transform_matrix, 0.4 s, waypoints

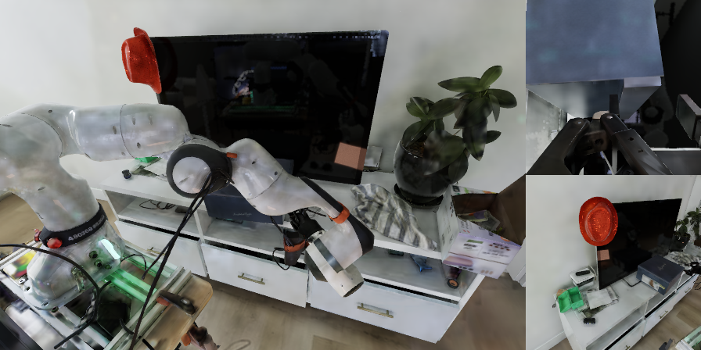R 463 -352 312, 59 80 10, -6 -8 99, 55. Camera -174 -631 906, 71 42 -56, 48 -88 -5
matrix: -0.801 -0.063 0.595 0.463 0.598 -0.078 0.797 -0.352 -0.003 0.995 0.100 0.312; gripper: 0.055

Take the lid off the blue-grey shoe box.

matrix: -0.786 -0.059 0.615 0.476 0.618 -0.052 0.784 -0.337 -0.014 0.997 0.077 0.313; gripper: 0.056
